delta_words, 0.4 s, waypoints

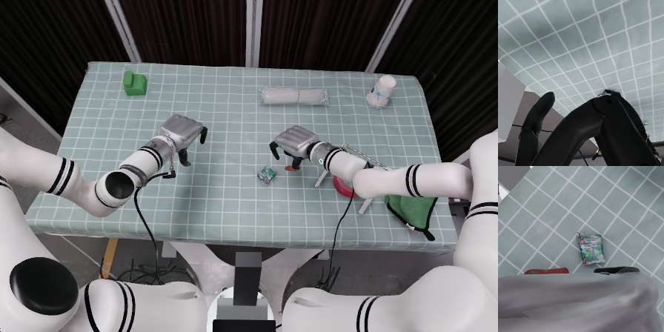R 111 788 401, -32 92 -25, -60 1 80, 32, tips -15 96 119, -26 124 145, -26 81 88, -40 81 72, -64 78 78. L -131 723 396, 39 91 -18, 42 0 91, 65, tips 30 87 126, 47 141 140, 40 80 82, 53 81 64, 67 81 50. Camera 865, 2 90 44, 100 -2 0

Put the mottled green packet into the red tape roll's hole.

R left 32 down 28 tipnear 1 ccw 3 tipleft 1 open 7t500500499 L right 0 tipaway 0 open 7t500501499i500500500
